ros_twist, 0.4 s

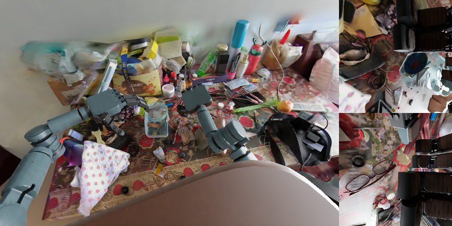R 520 -303 63, 9 -32 -94, -84 48 -24, 9, tips -72 -83 98, -71 -105 107, -46 -108 101, -14 -81 61, 5 -92 54. L 476 -5 129, -14 -12 -98, 58 -81 2, 118, tips -78 57 118, -105 187 105, -83 204 99, -12 82 61, 8 92 53. Base. Head -22 49. Camera 58 -22 627, 61 -23 -76, -35 -94 0

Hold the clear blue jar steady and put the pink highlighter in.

right_twist: {linear: {x: 0.002, y: -0.001, z: 0.015}, angular: {x: 0.00, y: 0.00, z: 0.00}}
right_gripper: {position: 0.008}
right_thumb: {thumb_x: 0.001, thumb_y: 0.002, thumb_z: 0.002}
right_index: {index_x: 0.000, index_y: 0.000, index_z: 0.000}
right_middle: {middle_x: 0.000, middle_y: 0.000, middle_z: 0.000}
right_ring: {ring_x: 0.000, ring_y: 0.000, ring_z: 0.000}
right_little: {little_x: 0.000, little_y: 0.000, little_z: 0.000}
left_twist: {linear: {x: 0.000, y: 0.000, z: 0.000}, angular: {x: 0.00, y: 0.00, z: 0.00}}
left_gripper: {position: 0.116}
left_thumb: {thumb_x: 0.000, thumb_y: 0.000, thumb_z: 0.000}
left_index: {index_x: 0.000, index_y: 0.000, index_z: 0.000}
left_middle: {middle_x: 0.000, middle_y: 0.000, middle_z: 0.000}
left_ring: {ring_x: 0.000, ring_y: 0.000, ring_z: 0.000}
left_little: {little_x: 0.000, little_y: 0.000, little_z: 0.000}
cmd_vel: {linear: {x: 0.000, y: 0.000}, angular: {z: 0.000}}
head: {pan: 0.00, tilt: 0.00}
